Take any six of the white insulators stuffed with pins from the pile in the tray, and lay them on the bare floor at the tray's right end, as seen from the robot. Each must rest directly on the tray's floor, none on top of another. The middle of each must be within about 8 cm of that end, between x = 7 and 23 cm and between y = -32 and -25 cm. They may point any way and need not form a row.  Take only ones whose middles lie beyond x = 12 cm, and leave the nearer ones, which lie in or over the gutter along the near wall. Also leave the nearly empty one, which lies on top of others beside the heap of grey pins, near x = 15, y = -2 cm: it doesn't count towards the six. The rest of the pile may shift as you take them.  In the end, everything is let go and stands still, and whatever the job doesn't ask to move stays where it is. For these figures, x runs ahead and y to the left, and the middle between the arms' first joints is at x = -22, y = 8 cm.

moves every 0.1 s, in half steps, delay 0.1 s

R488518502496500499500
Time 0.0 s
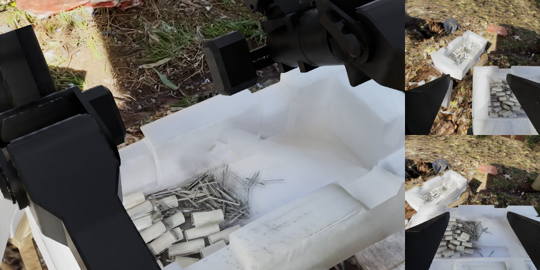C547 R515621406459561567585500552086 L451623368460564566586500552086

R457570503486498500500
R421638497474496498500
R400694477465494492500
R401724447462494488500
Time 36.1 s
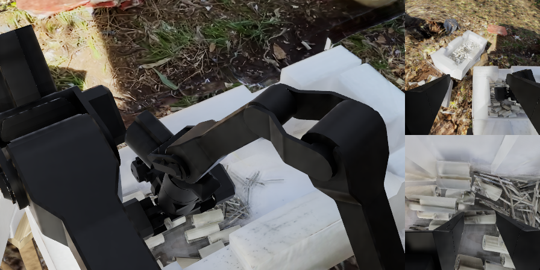C547 R487709403482595526585502552042 L451623368460564566585500552086

R502502500500500500492
R502502500500500500492
R502490498
R505476495
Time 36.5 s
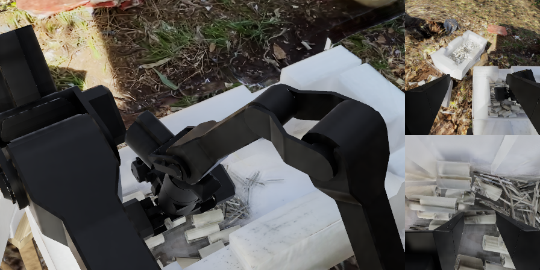C547 R487709403482595526585502552041 L451623368460564566585500552086

R506472491
R501480494
R502480500
R506474503
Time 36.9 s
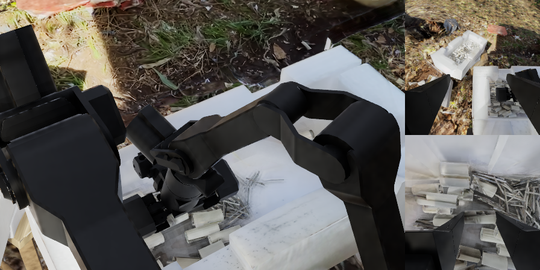C547 R488705402482595526586502552041 L451623368460564566585500552086

R507468505
R507470505
R502482502
R500494500
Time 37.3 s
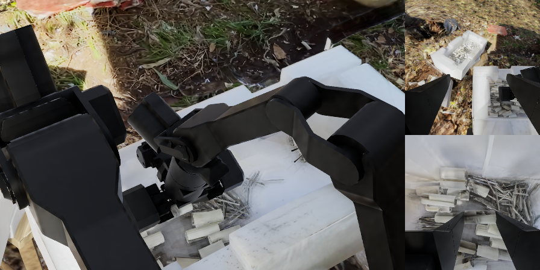C547 R490700403483595526586501551041 L451623368460564566585500552086

R498496500
R498498500
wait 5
R510498514502500498490
R543502544507502497490
R588504581515506494490
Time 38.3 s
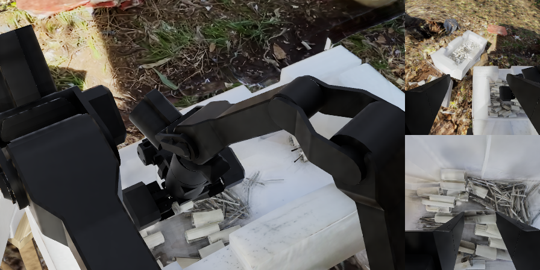C547 R491700405482595527586501552041 L451623368460564566585500552086

R633506605520510489490
R666506612523512484490
R692506601524512480490
R698504577520512477490
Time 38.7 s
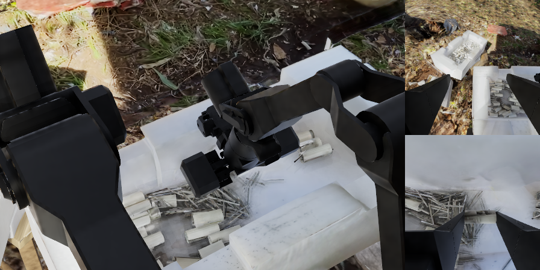C547 R514701422490592538588490547041 L451623368460564566585500552086

R684500553516512476490
R647500532511510480490
R591500515506506487490
R536500504
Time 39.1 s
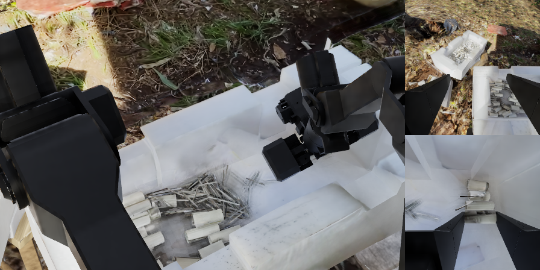C547 R550701434506587549588472538041 L451623368460564566585500552086

R506500499
hold
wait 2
R500512500
R500522500
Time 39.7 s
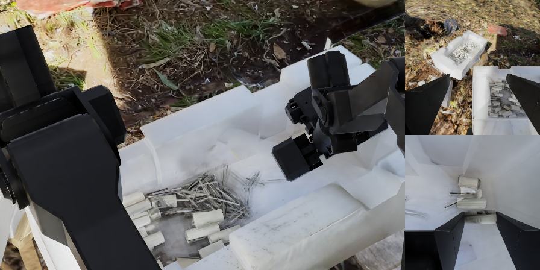C547 R554701435509586550588470537041 L451623368460564566585500552086

R500526500
R500524500
R500516502
R500514500
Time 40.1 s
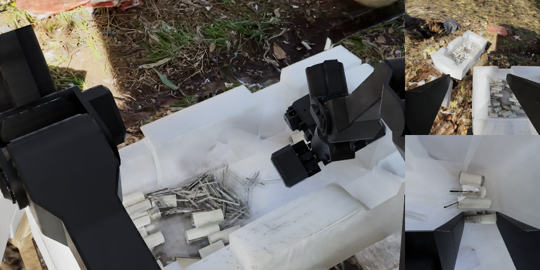C547 R554705435509586550588470537041 L451623368460564566585500552086

R500512500
R500508500500500500514
R500504498500500500513
R500502498500500500509
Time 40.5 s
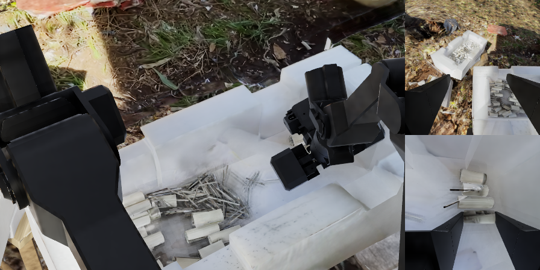C547 R554707435509586550588470537050 L451623368460564566585500552086

hold
hold
hold
hold
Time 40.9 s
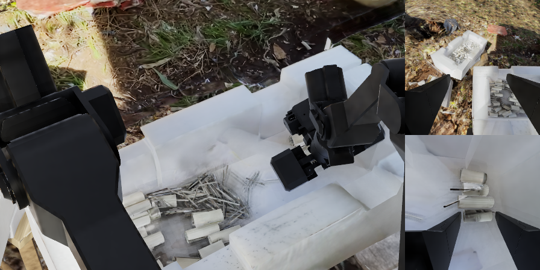C547 R554707435509586551588470537052 L451623368460564566585500552086

hold
R498488498
R499478494
R499476494
R499476492500500500532
R499476492500500500532
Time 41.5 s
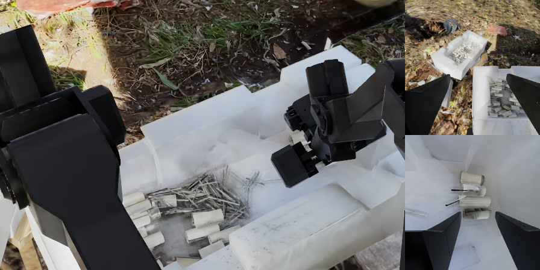C547 R554704434508586551588470537059 L451623368460564566585500552086

R499480494500500500518
R501492496
hold
hold
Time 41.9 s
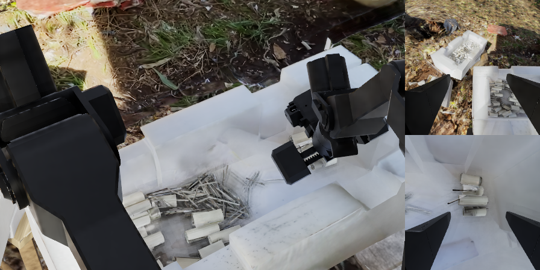C547 R554701433508586551588470537084 L451623368460564566585500552086

hold
R486500498500500502500
R451498492501496508500
R402498480504490515500
R361498461504486523500
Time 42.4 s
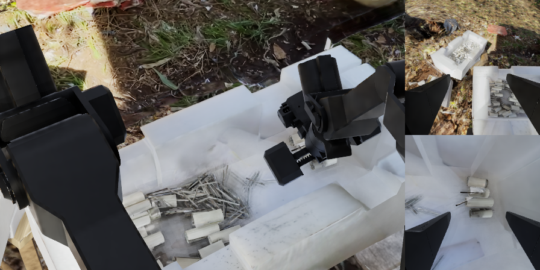C547 R548700432505586551588472538084 L451623368460564566585500552086

R335498440501484529500
R323496418499484532500
R327498396494482534500
R341496385492482533500
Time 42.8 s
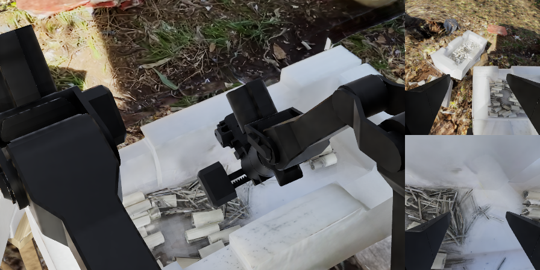C547 R519700421486585552588486546084 L451623368460564566585500552086

R364496380489482531500
R393496387488484524500
R426498409489488518500
R457500442492492511500
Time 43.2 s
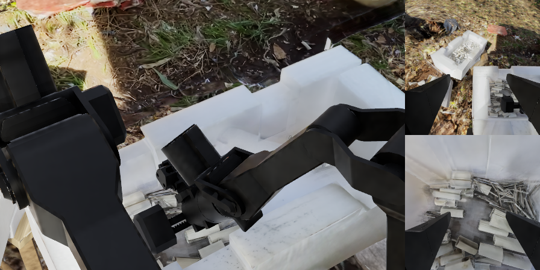C547 R490699396462582542582509557084 L451623368460564566585500552086

R484500477
R495498495
hold
hold
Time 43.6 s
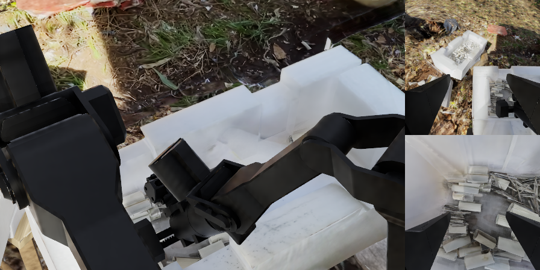C547 R486699391458582539580513558084 L451623368460564566585500552086

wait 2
R495508505
R490520511502500498500
R492518509
R490516509
R490520513
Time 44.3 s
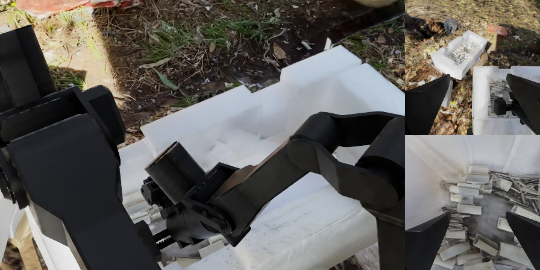C547 R485702392459582540580512558084 L451623368460564566585500552086

R490516511
R490518511
R488522512
R492516509
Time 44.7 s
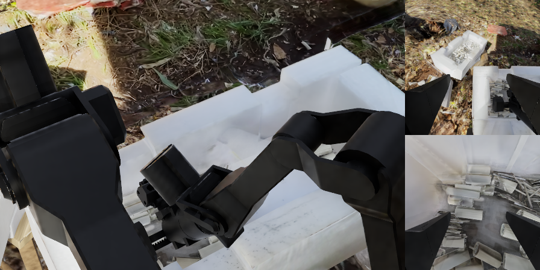C547 R483705394459582540580512558084 L451623368460564566585500552086

R495512507
R495514507
R495512507
R495508503
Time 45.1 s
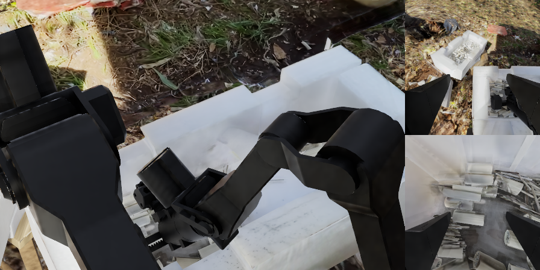C547 R482709396459582540580512558084 L451623368460564566585500552086

R498502502500500500460
R500500502500500500460
R502500502500500500466
R500500500500500500488
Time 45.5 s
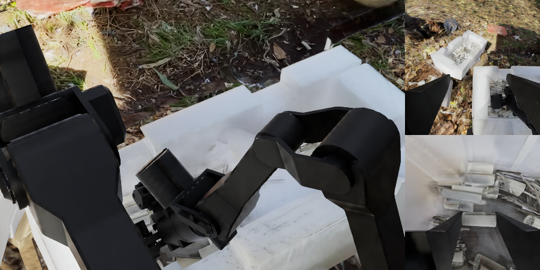C547 R481709396459582540580512558046 L451623368460564566585500552086

R500500500500500500490
R500500500500500500491
R500500500500500500491
R505490495
R510480491
R512476488
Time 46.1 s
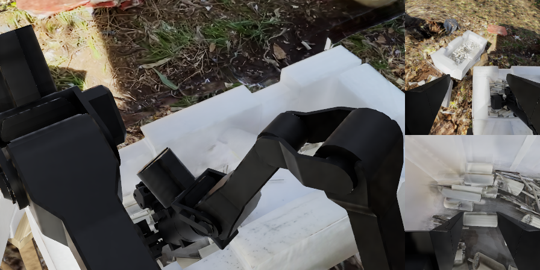C547 R482708395459582540580512558044 L451623368460564566585500552086

R507484493
R504480499
R504474503
R504468503
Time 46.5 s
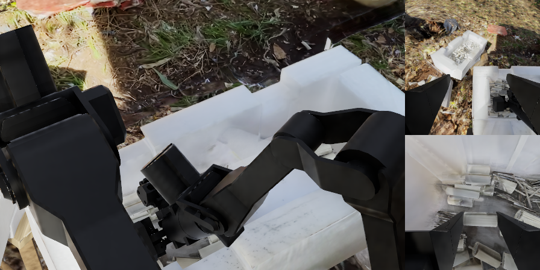C547 R483704394459582540580512558044 L451623368460564566585500552086

R504470503
R504468503
R506470503
R503468505
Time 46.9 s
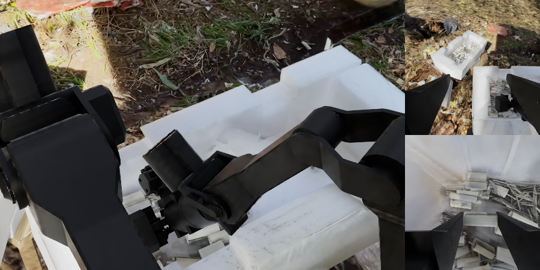C547 R484699395459582540580512558044 L451623368460564566585500552086

R504478503
R502490500
hold
hold
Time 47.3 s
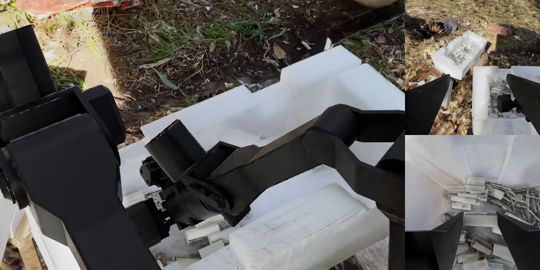C547 R485695395459582540580512558044 L451623368460564566585500552086

hold
R512502514501504496490
R544510552503510484490
R591514598503518470490
R643520627501524456490
R685524630495526446490
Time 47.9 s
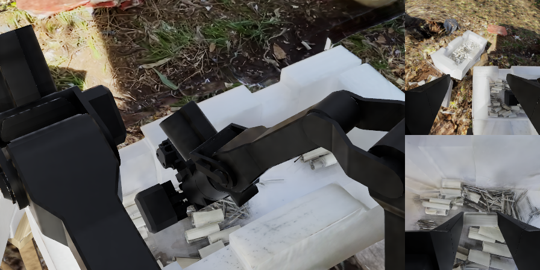C547 R493696405470585543584503553044 L451623368460564566585500552086

R712522614487526445490
R719518585480524448490
R706514554477520456490
R666510527477514468490
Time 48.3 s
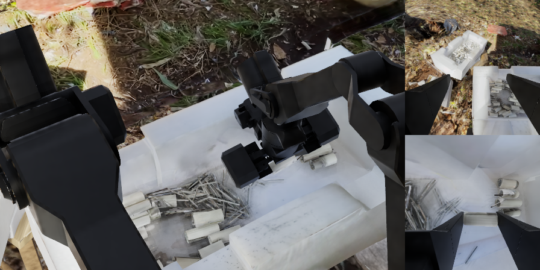C547 R539701428514593535588473538044 L451623368460564566585500552086

R602506511485508481490
R540500505493504493490
R506500501
hold
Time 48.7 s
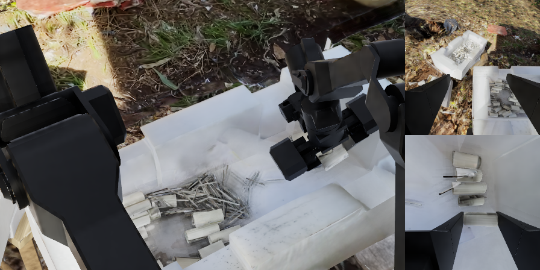C547 R557702431526593526587466537044 L451623368460564566585500552086

hold
hold
R500510502
R500520502
R500522500
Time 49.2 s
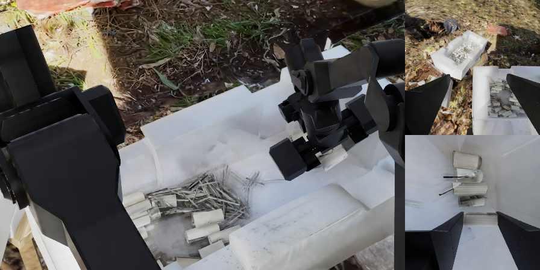C547 R557703431526593525587466537044 L451623368460564566585500552086

R500514500
R500510500
R502510500
R502508500500500500514
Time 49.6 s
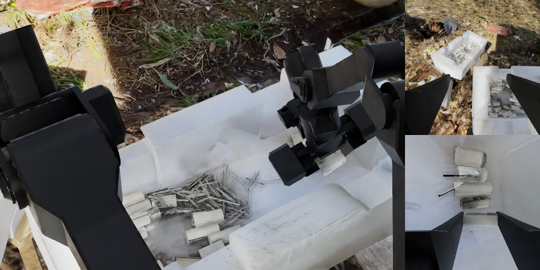C547 R557706431526593525587466537044 L451623368460564566585500552086

R500504500500500500514
R500500502500500500511
hold
hold
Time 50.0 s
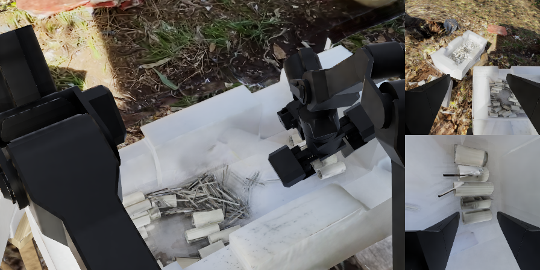C547 R557707431526593525587466537057 L451623368460564566585500552086

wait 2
R498488498
R496476497
R496474497
R497474495
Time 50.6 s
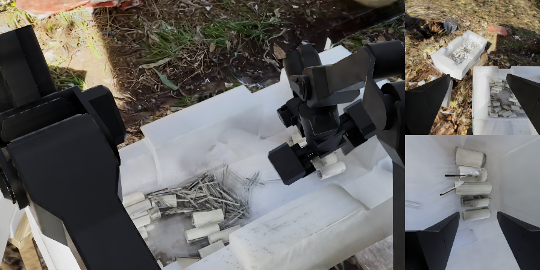C547 R556705430526593525587466537057 L451623368460564566585500552086

R499472496
R498478498
R500490498
hold
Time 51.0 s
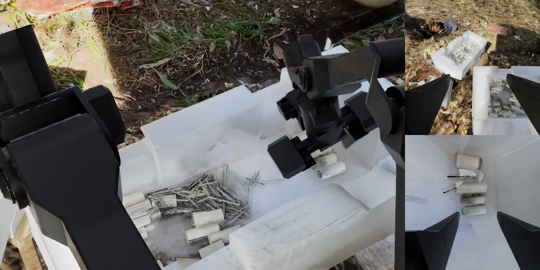C547 R556700430526593525587466537057 L451623368460564566585500552086

hold
hold
R488500500502500502500
R455500501507500507500
R409498501512498512500
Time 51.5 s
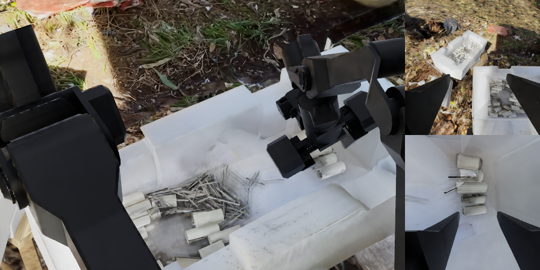C547 R555700430526593525587466537057 L451623368460564566585500552086

R366498492513498518500
R337498481514498527500
R318498462513498531500
R313496443511496534500
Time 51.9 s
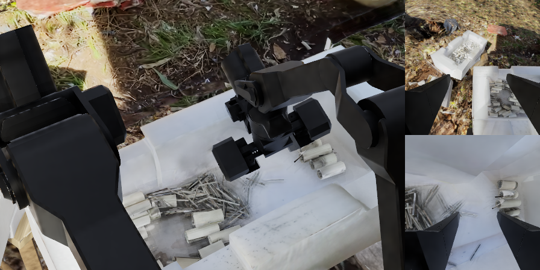C547 R527699427512593535591475535057 L451623368460564566585500552086

R320496426505496533500
R339496417501496533500
R363494419499498528500
R400496431498498522500
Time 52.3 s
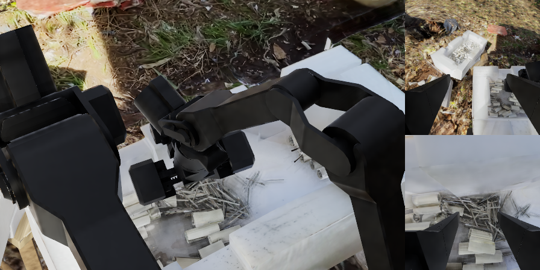C547 R496699415493592538593492536057 L451623368460564566585500552086

R441496454498498514500
R479500482
R494500497
hold
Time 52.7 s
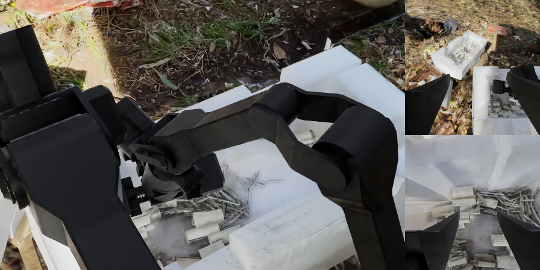C547 R482698405483591537593502537057 L451623368460564566585500552086

hold
hold
R497508504500502500521
R499516508500502500521
R497520508500502500509
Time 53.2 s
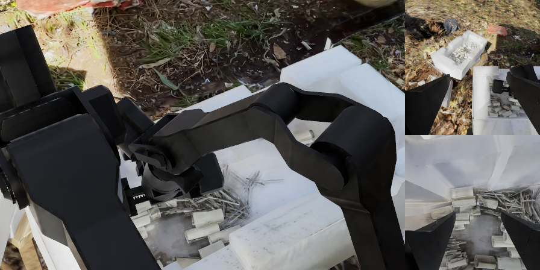C547 R482699406483591537593502536075 L451623368460564566585500552086

R497518508
R495516507
R497512508
R497510508
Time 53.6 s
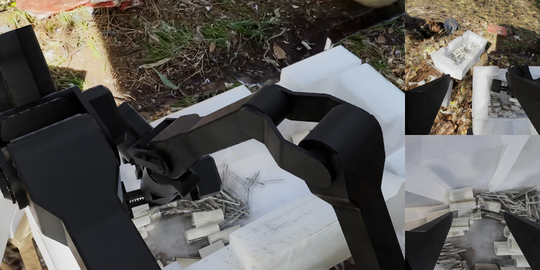C547 R481702407484591538594502535078 L451623368460564566585500552086

R499512506
R499510504500502500500
R498508502
R498510502
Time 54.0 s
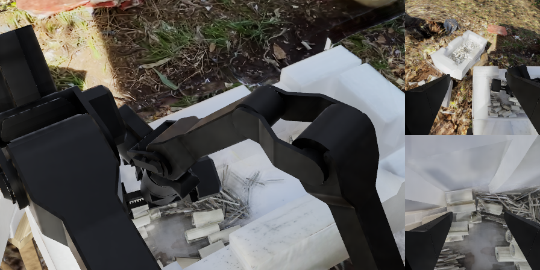C547 R481705408484591538594502535078 L451623368460564566585500552086

R500510502
R503506496498500500500
R503502492496500499500
R504502490
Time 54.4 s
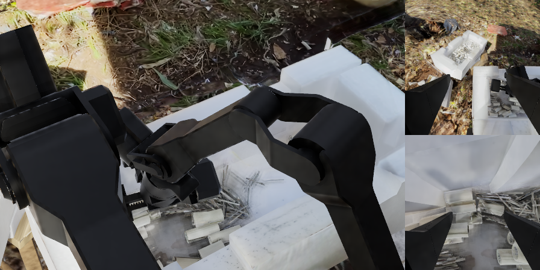C547 R481706408484591537594502534078 L451623368460564566585500552086

R506500491496500499500
R506500491494500499500
R504498490
R504500490496500497500
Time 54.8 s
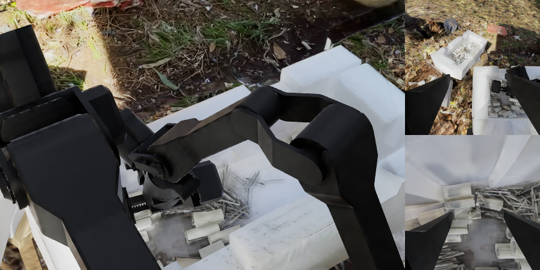C547 R482706406485593534594503534078 L451623368460564566585500552086

R503500494496500497500
hold
hold
hold
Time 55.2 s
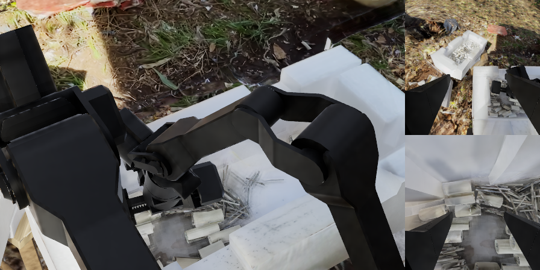C547 R482706405486593533594502534078 L451623368460564566585500552086

hold
hold
R498502502
R495506503498498502500
R497512506
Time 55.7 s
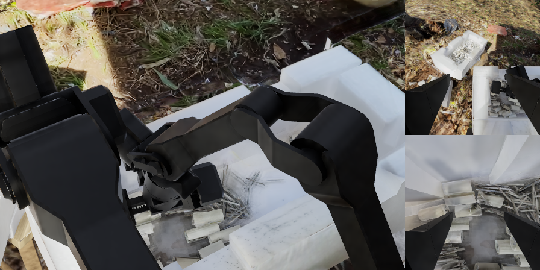C547 R482706405486594532594502534078 L451623368460564566585500552086

R499516506
R499512504
R500508502
R498504502500500500460
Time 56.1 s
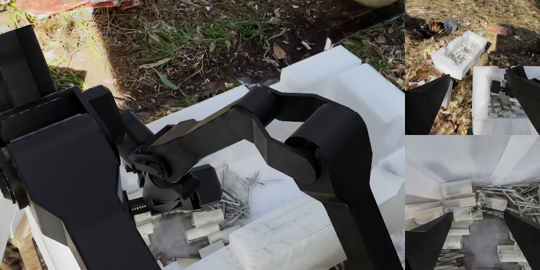C547 R482709406484594532594504535078 L451623368460564566585500552086

R500502502500500500460
R500502500500500500466
R494500497500500500487
R496498499500500500491
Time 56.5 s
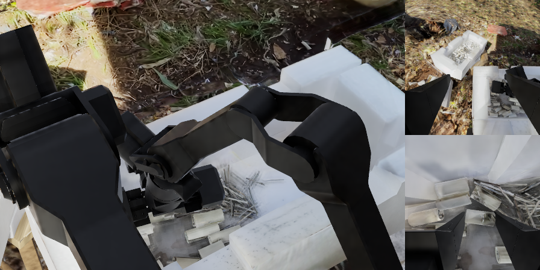C547 R483710406486594532594502534039 L451623368460564566585500552086

R498498502500500500491
R496498501500500502491
R501486496
R503478492
